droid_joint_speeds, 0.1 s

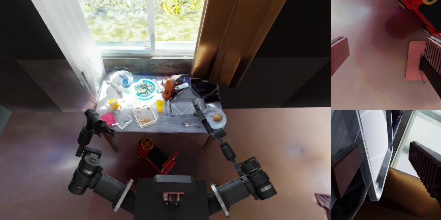R joints -82 78 91 -80 1 -7 -87, 750 -206 102, 92 38 -2, -13 36 92, 56. L joints 51 71 -97 -114 -48 142 -49, 375 470 150, 2 -1 -100, 1 -100 1, 86. Camera -144 41 1381, 53 0 -85, 2 -100 2

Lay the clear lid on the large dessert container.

[0.00, -0.11, -0.04, -0.21, 0.05, 0.18, 0.07, 0.45, 0.00, 0.00, 0.00, 0.00, 0.00, 0.00, 0.00, 0.00]
